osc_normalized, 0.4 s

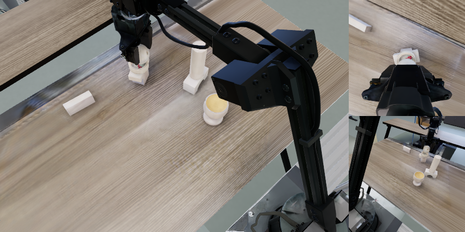R 430 -7 102, -1 1 -100, 39 -92 -1, 39. Camera 95 192 554, 35 -30 -89, -66 -75 0

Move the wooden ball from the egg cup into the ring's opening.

[0.015, -0.002, -0.048, 0.000, -0.005, 0.000, 1.00]
